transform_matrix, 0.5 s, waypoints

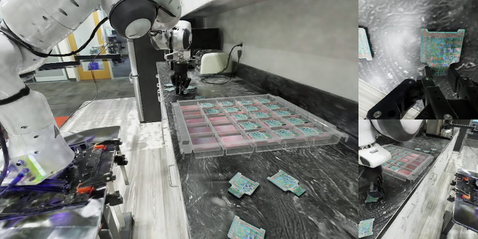R 521 396 21, -9 -4 -99, 56 -83 -2, 29. Camera 334 -521 324, 17 88 -45, 98 -21 -3
matrix: 0.823 0.560 -0.092 0.521 0.559 -0.828 -0.039 0.396 -0.098 -0.020 -0.995 0.021; gripper: 0.029

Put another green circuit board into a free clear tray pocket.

matrix: 0.988 0.107 -0.110 0.533 0.107 -0.994 -0.010 0.329 -0.110 -0.002 -0.994 0.071; gripper: 0.000
